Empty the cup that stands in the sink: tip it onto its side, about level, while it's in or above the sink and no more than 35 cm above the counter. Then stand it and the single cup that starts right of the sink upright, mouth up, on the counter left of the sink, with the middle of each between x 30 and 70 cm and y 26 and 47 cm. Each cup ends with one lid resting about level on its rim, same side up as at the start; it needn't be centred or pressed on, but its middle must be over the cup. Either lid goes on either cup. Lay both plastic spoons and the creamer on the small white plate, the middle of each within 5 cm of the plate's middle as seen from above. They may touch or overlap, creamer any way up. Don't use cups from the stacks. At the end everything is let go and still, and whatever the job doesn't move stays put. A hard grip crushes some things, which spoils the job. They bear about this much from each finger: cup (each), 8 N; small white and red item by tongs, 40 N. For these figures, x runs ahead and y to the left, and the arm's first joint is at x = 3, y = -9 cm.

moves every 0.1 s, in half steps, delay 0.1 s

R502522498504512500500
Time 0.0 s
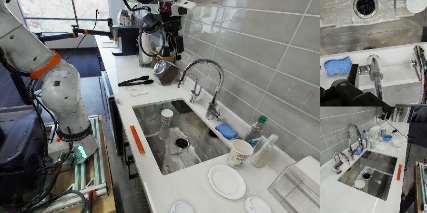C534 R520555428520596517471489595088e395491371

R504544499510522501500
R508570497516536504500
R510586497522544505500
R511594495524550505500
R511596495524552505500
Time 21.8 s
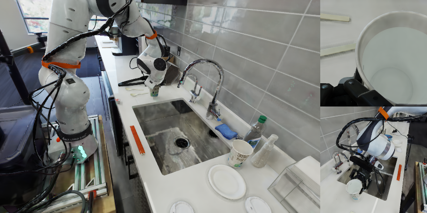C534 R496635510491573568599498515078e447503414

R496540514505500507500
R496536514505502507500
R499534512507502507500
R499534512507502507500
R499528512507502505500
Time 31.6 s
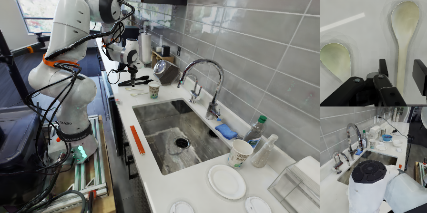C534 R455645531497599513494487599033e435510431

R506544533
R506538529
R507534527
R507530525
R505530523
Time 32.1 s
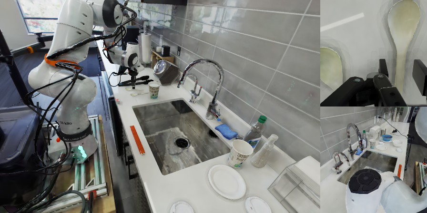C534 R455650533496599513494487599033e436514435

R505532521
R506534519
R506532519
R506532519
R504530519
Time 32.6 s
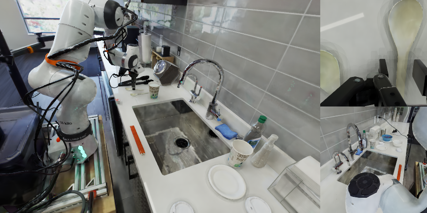C534 R455653534496599513494487599033e436516437

R504526519
R504520517
R506516517
R506514517
R506514517
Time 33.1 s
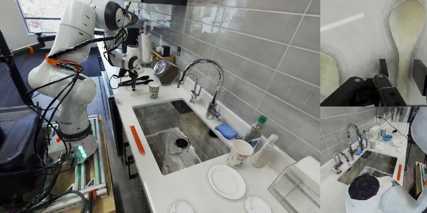C534 R455655534496599513494486599033e437517438

R504516517
R504516513
R503512508
R501506506
R502504502
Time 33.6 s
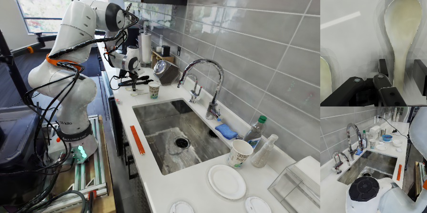C534 R456656536497599515494484599034e437518439

hold
R500504498
R500504498
R500504498
R500504498
R500504498
R500504498
R500504498
R500504498
R500504498498500500466
R500504498498500500466
R499498496498500502470
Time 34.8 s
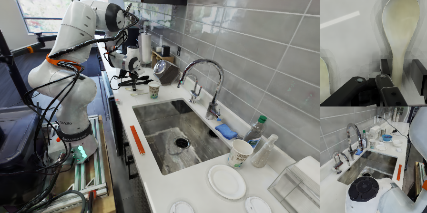C534 R456656536497599516494484599025e437518439

R497492496500500502479
R497490496500500502489
R497490496500500502490
R497490496500500502490
R497490496
R497490496
R497490496
R497490496
R506450485
R517412476
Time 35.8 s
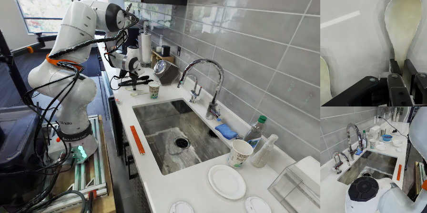C534 R457656536498599516494484599011e437518438

R529370463
R532340452
R529340443
R522352438
R526370423498502504490
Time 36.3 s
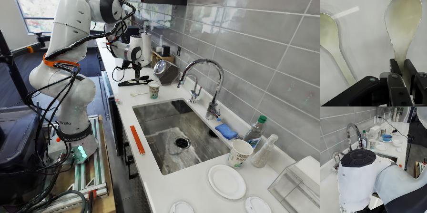C534 R464636533499599516496484599011e436508428

R531386409496504503490
R537414400496508503490
R539438394496510503490
R537458396498512504490
R535474396498514504490
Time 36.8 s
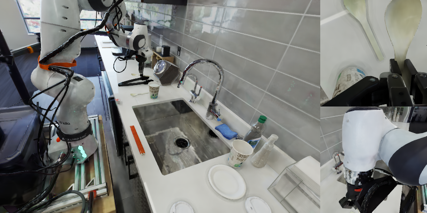C534 R473619521499599515502485599011e434499414

R533482395498514504490
R533484397498514504490
R535484400500514504490
R535482400500516504490
R534482402501516504490
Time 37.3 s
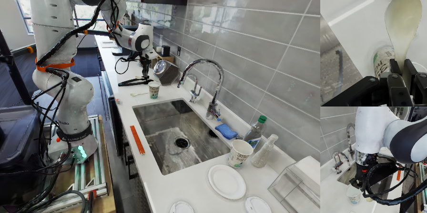C534 R482617504500599513513488598011e432494406

R534482402502516502490
R536482404502516502490
R536482406502514502490
R536484408502514502490
R536484408502516502490
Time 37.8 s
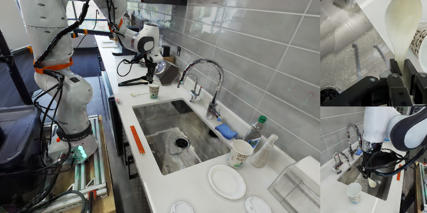C534 R492616488501599511524489596011e431492398

R536484408502516502490
R536486408502516502490
R536486408502516500490
R536486408502516500490
R536488408500516500490
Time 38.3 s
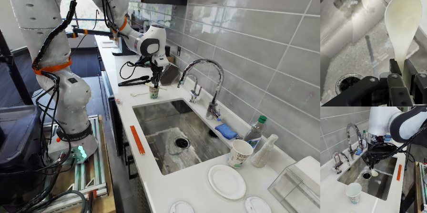C534 R501616472502599511537490592011e430490392

R538488408500516500490
R540490408500516500490
R540490408500516500490
R540492406498516500490
R540492408498516498490
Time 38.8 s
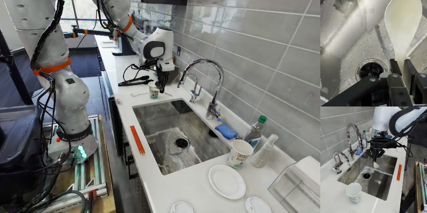C534 R510616456502599510549490587010e429490387

R540494408498518498490
R540494408498518498490
R539494410498520498490
R541496410500520498490
R541496410500522498490
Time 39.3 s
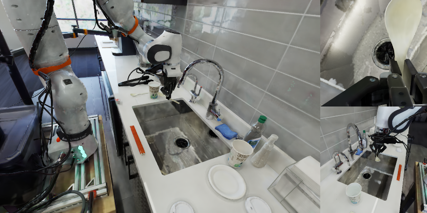C534 R519616440504600509560491580010e429489384

R543498413500522498490
R545498413498522498490
R547500415498524498490
R549504417499524496490
R553506418499526496490
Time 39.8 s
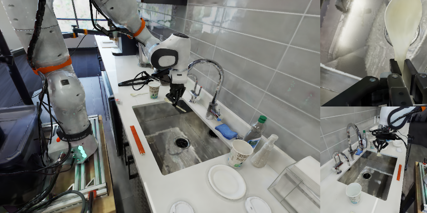C534 R527617423505600508571491569010e430489382

R557508416499526496490
R559510417496526498490
R563510417496526498490
R564512419496528498490
R566512420498528498490
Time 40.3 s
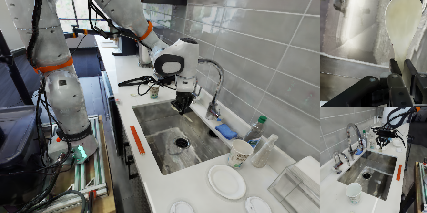C534 R535618407507600507582490557010e433490381

R566514420498528498490
R566514420500528498490
R566514424500530498490
R568514424500530496490
R568514422500530496490
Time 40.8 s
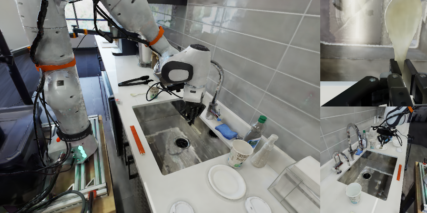C534 R544620391509600504590490542010e440492382

R568516424500530496490
R568516422500530496490
R570516420500532496490
R568516420500532496490
R571516418500530496490
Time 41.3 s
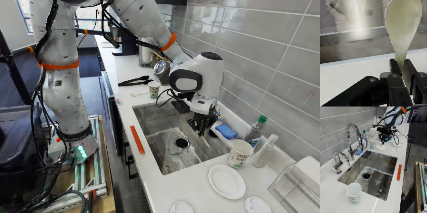C534 R554623376511599503596489525010e448495383

R571516418500530496490
R570516420500530496490
R571516418502530496490
R571516418502530496490
R568516422502530498490
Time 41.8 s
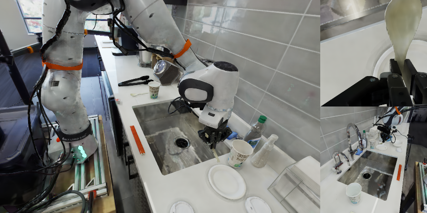C534 R563626361513599501599487507010e457499383

R554512442500522498490
R548510454502520500490
R543508463502516500490
R539506465504516500490
R534504466504514500490
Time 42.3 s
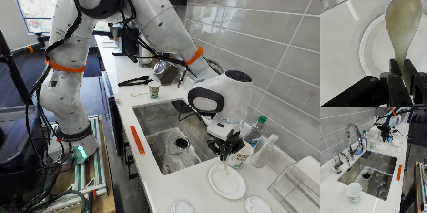C534 R570628350515599499599485494010e464504383

R530504469504512500490
R527502475504510500490
R525502481504510500490
R522500485504508500490
R519500490504506500490
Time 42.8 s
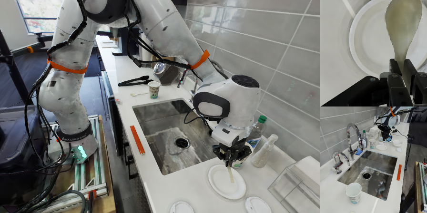C534 R574629344516599498598484488010e468506382

R519498490504506500490
R520498488504508500490
R517498490504506502490
R513498494
R512498498
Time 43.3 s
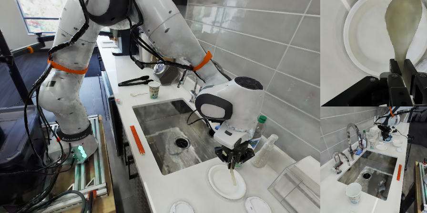C534 R575629342516599498598484485010e469507382

R510498499
R510498501
R508498501
R508496499
R506498499
